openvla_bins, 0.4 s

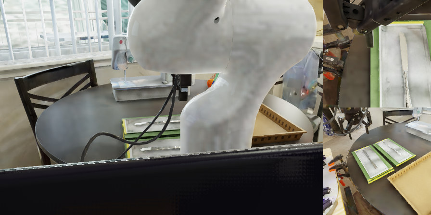R 47 -32 794, -1 94 35, -14 -35 93, 87. Camera 433, 0 -94 -34

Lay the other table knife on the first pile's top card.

128 128 128 128 128 128 254
